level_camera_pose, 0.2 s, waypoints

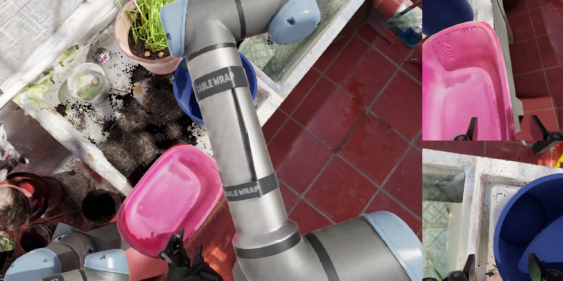R 66 700 346, -5 99 -10, -55 -11 -83, 60. L -53 820 -116, 7 80 59, 67 40 -62, 60. Camera 960, 0 99 16, 100 0 0
R517675337495599490445489417060 L487705221507580559567540438060

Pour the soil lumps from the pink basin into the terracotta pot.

R517675336495599491446489417060 L487704221508580559568539438060
